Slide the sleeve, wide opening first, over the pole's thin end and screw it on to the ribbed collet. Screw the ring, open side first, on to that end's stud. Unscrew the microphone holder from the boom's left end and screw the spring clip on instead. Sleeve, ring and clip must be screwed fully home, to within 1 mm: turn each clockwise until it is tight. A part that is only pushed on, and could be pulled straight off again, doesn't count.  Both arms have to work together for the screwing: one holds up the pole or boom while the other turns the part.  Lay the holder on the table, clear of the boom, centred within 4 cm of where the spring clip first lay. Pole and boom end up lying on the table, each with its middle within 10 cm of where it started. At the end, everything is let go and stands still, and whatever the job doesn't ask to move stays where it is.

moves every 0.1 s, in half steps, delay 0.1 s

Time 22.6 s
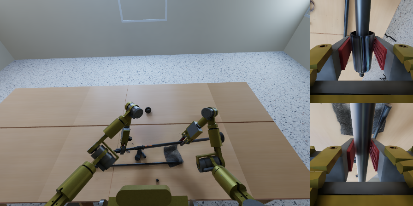C545 R540760399448584487521497402022e585722346 L434745376475590463525469408034e414684349

hold
hold
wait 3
R491498498 L500500500501500496490
R482498497 L502498501502498491490
R463496492 L500498503502496491490
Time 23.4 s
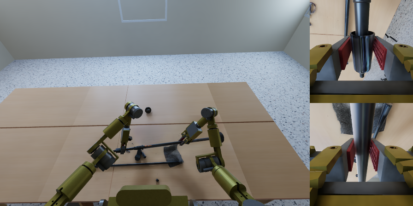C545 R539759399448584487520498402022e584722346 L434744376476590464524470408034e413685349

R446494488 L499496502503496490490
R433490486e487506497 L499496502503498487490
R428490482e491506498 L500496503501498488490e460510509
R439494484 L499498502502498494490e472498506
R446494488 L496500499
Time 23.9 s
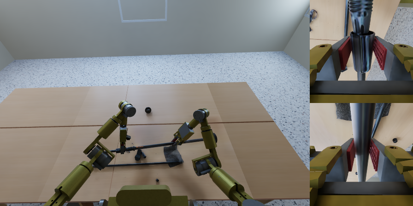C545 R523757396448584487520497402022e579723345 L434744377486593465523469408034e406689351

R457494490
R470496492e516498505
R482498497e532498507
R498502499
hold
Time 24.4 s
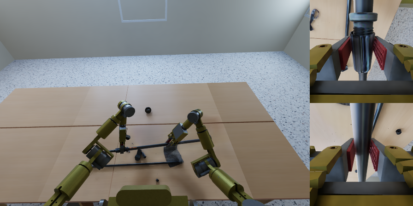C545 R513756394447584487520497402022e578723345 L434743377486593466523470408034e405689351

Le493492502
Le493490502
hold
hold
hold
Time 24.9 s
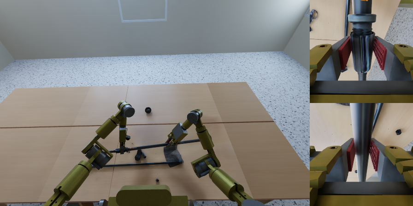C545 R513756394448584487521497402022e578722345 L434744376486593465523469408034e404688351

L500500500500500500520
L500500500500500500520
L500500500500498500519
L500500500500500500507
hold
hold
